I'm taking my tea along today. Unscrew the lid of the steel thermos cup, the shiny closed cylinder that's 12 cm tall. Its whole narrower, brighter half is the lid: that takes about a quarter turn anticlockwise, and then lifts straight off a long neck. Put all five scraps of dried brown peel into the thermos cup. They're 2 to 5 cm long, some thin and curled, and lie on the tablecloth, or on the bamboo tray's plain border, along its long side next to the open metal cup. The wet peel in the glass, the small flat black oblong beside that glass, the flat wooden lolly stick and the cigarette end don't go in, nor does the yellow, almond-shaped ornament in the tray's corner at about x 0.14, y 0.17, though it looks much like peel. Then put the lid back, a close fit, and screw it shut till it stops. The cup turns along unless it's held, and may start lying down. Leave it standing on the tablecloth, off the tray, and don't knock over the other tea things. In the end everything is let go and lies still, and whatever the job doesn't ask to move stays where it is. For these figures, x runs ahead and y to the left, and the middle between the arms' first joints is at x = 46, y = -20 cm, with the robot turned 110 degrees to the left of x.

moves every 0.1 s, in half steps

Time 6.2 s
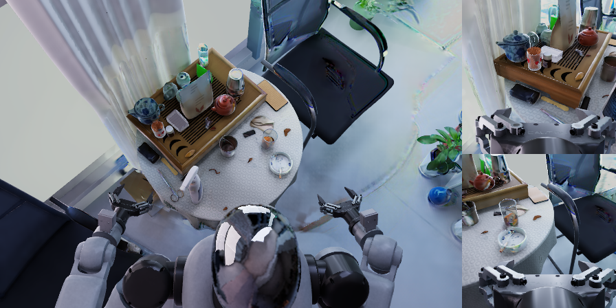C569 R589793329478561576597503526101e574756187 L425790330519558579597502476101e405717185

R481504521500496500500
R462510540502490500500
R449510554504486500500e567512531
R449512556502488500500e577508534
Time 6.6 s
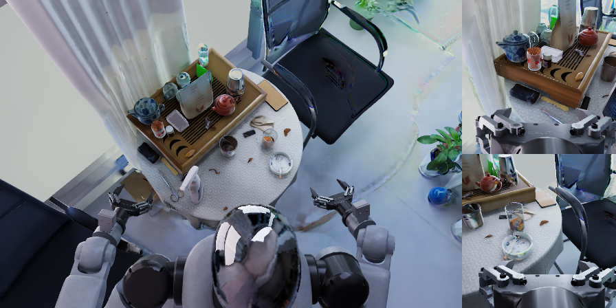C569 R582795337473560576595502532101e582759192 L425790330519558579597502476101e405717185

R445512554502486500500
R462508536502490502500
R468508537502490502500
R462508548502488500500e550518550
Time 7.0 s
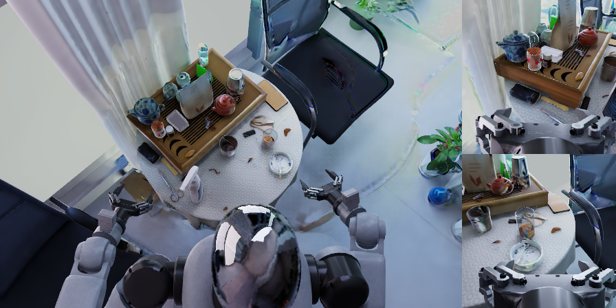C569 R574796346467558574592502540101e591763200 L425790330519558579597502476101e405717185

R453506558502488500500e557520563
R466506538502492500500
R468502541502490502500
R464502550502488502500
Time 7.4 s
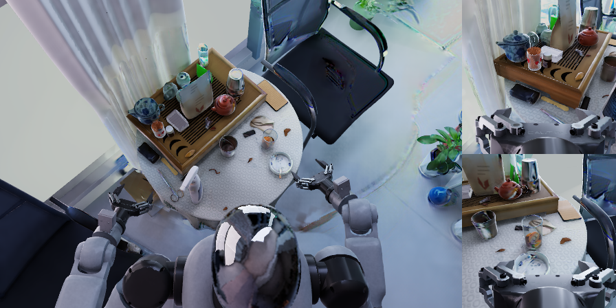C569 R566797355461557572589502546101e599766211 L425790330519558579597502476101e405717185

R457498562502488500500
R470500541502492500500e536506552
R472496543502492500500e540502554
R468498551502490500500
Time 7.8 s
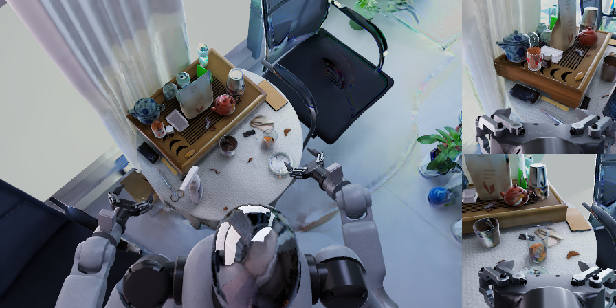C569 R559796365456556570585501552101e605769223 L425790330519558579597502476101e405717185

R459492564504490502500
R474496543502494500500
R474494543500494500500e527500559
R468492553500492500500e531498573
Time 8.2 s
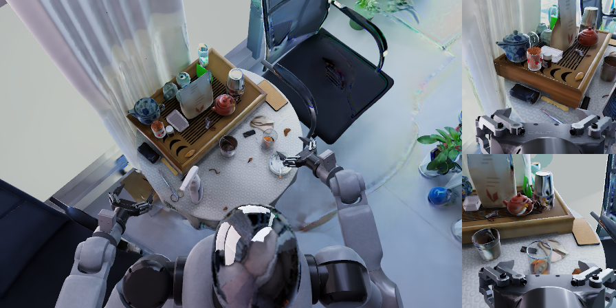C569 R553794375452555569582501557101e609771236 L425790330519558579597502476101e405717185

R463490564502490500500
R476496543502494500500e511500555
R478492543502494500500
R470490553502494500500
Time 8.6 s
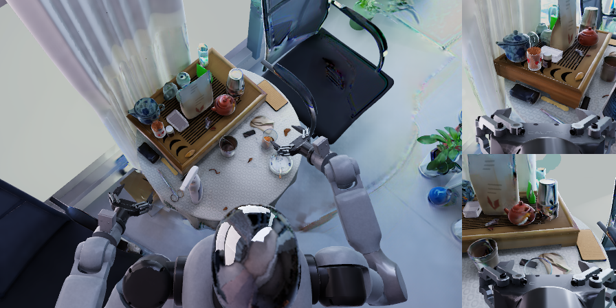C569 R547792385448553567579500561101e612771249 L425790330519558579597502476101e405717185

R465484564502492502500
R476492543
R478490545500496500500e513486559
R469490555500496500500e511484569
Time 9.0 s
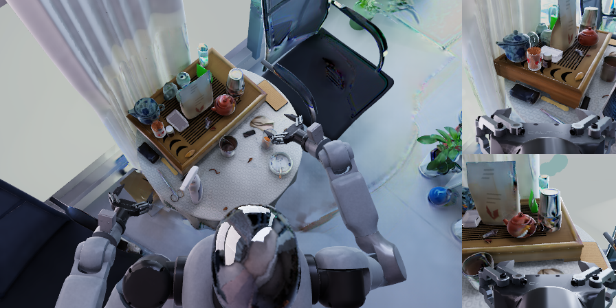C569 R541790395445552565577501564101e613770262 L425790330519558579597502476101e405717185

R469484567502494500500
R478490543
R478488545502496500500
R470488553502494500500e497482564
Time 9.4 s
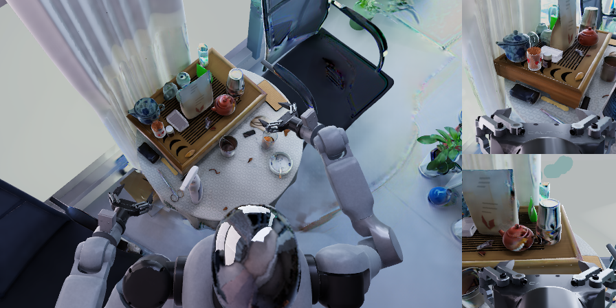C569 R535787405442551564574500567101e612768274 L425790330519558579597502476101e405717185

R465482564502494500500e496476576
R482490545
R478488545500498500500
R469490555500496502500
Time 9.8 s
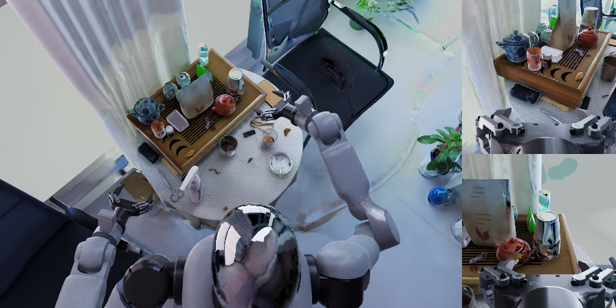C569 R530784413441551563573500569101e610765285 L425790330519558579597502476101e405717185

R467484563502494502500e487472567
R480492545e500470550
R484504535
R481512529
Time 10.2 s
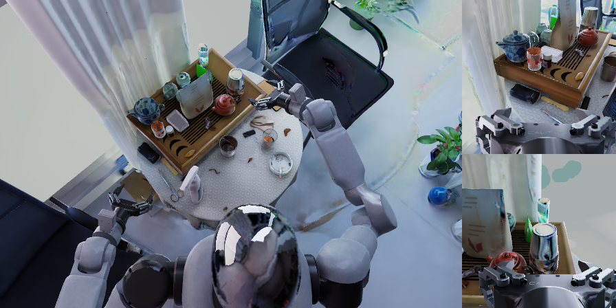C569 R524783423439550561571500571101e608761296 L425790330519558579597502476101e405717185

R479512527
R485510523e495484526
R487508519e503482522
R491506516
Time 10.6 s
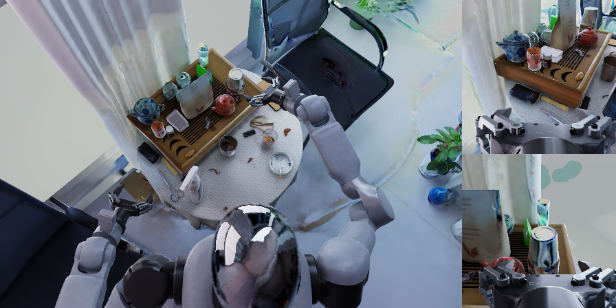C569 R521784428439550561571500571101e606759300 L425790330519558579597502476101e405717185

R493506514500498500500
R492504510
R496506510
R492504510e505484512
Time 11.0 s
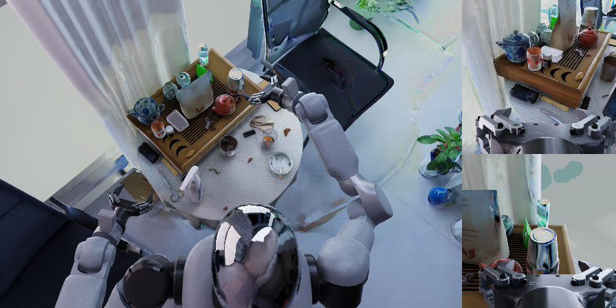C569 R520785429438550561570500571101e605759302 L425790330519558579597502476101e405717185

R492504510e509480514
R500504508
R500504504
hold
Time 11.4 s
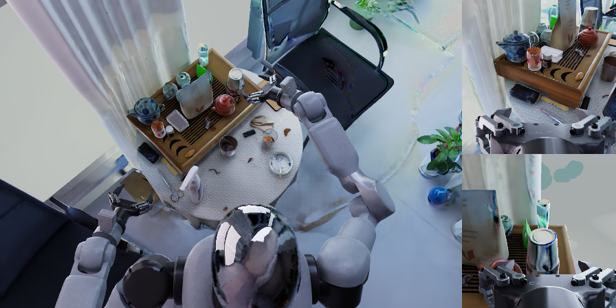C569 R519785430438550561570500571101e605756304 L425790330519558579597502476101e405717185

hold
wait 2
R479514515
R457528530
R463526522
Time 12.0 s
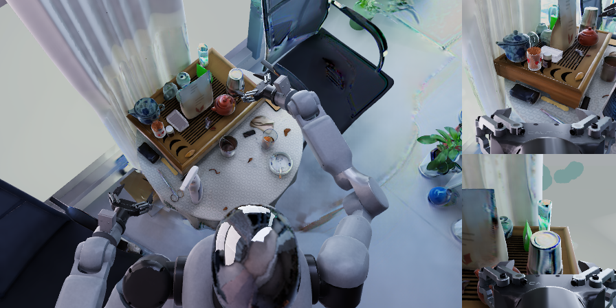C569 R513788434438549561570500572101e601757307 L425790330519558579597502476101e405717185

R475524523500500498494
R474526533500502498494
R467528530500500500490
R475526527500500500493e475488527
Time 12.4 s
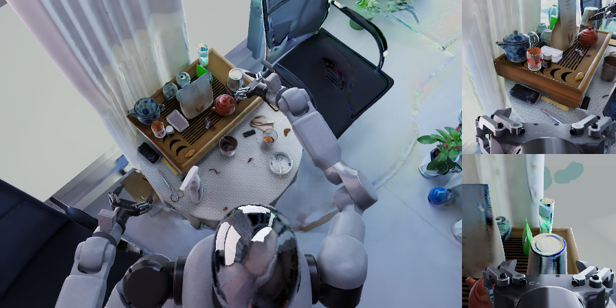C569 R507792439438549561570499572093e594757312 L425790330519558579597502476101e405717185

R491518518500500498495e489486518
R498508508500500498460
R502502502500500500460
R500502500500500500469
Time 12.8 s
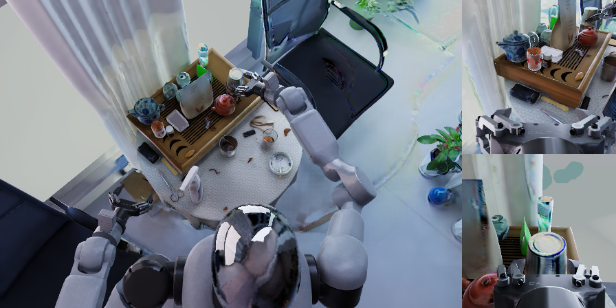C569 R506794441438549561570499572068e593755314 L425790330519558579597502476101e405717185

R500502500500500500482
R500502500498500500482
R500502500498500500482
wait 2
R500470498
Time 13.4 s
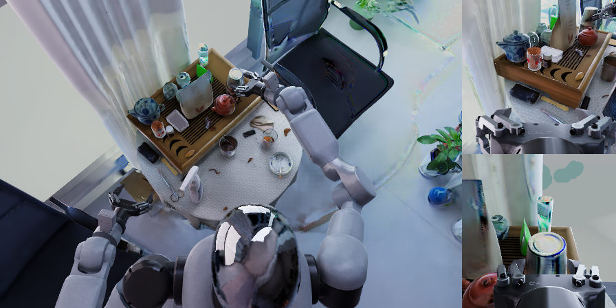C569 R506794441438550561570500571068e593755314 L425790330519558579597502476101e405717185

R500440498
R498444502
R496464506
R498490502
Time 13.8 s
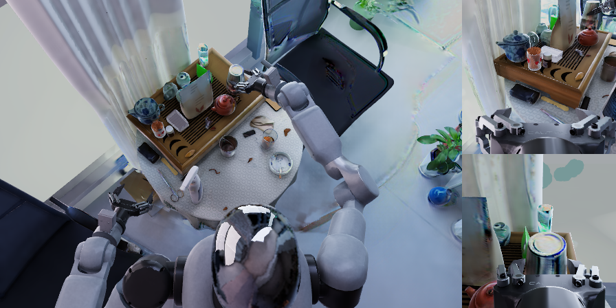C569 R506788441438550561570500572068e594754315 L425790330519558579597502476101e405717185

R498494502
R498494502
R498494502
R498494502
R500494502
R500494502
R500496500
hold
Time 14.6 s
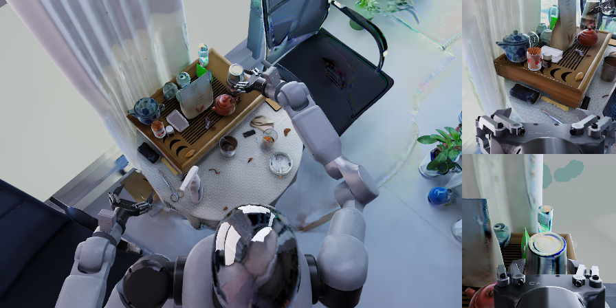C569 R506787441438550561570500572068e594753315 L425790330519558579597502476101e405717185

hold
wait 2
R500472500 L500502506498508504500
R500444500 L498504510494516508500
R501426482 L493506516494520510500
